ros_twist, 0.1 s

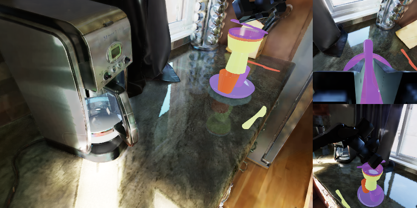R 423 -193 273, 62 -33 -71, -44 -90 3, 13. Camera 188 545 427, 52 -60 -60, -75 -66 2

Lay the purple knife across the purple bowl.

twist: {linear: {x: -0.003, y: -0.003, z: -0.001}, angular: {x: 0.00, y: 0.00, z: 0.00}}
gripper: {position: 0.008}
